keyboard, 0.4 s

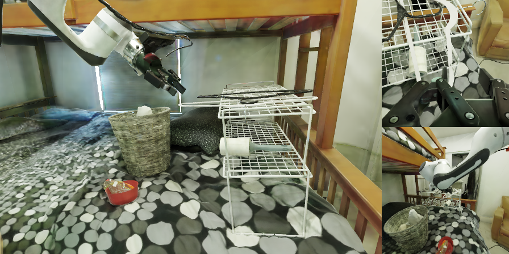R -43 115 750, 70 59 -40, -48 -3 -88, 51. Camera 511, 0 30 95, 100 1 0

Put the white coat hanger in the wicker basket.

> s1
